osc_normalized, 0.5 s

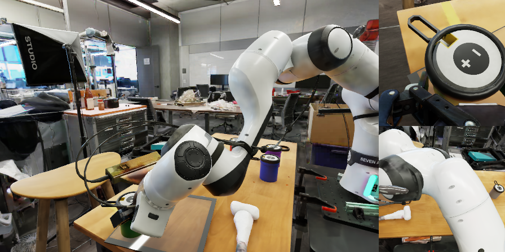R 618 489 59, 67 -23 -70, -31 -95 1, 82. Camera 251 832 426, 46 -86 -23, -88 -48 -1

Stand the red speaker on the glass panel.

[-0.313, 0.040, 0.314, 0.006, -0.001, -0.024, -1.00]
